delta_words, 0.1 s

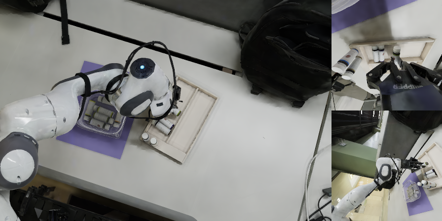R 19 1279 249, 25 96 -16, 57 -2 82, 22. Camera 1334, -1 98 19, 100 1 0

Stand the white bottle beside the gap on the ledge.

R left 7 up 10 near 8 tipnear 1 tipleft 1 close 22
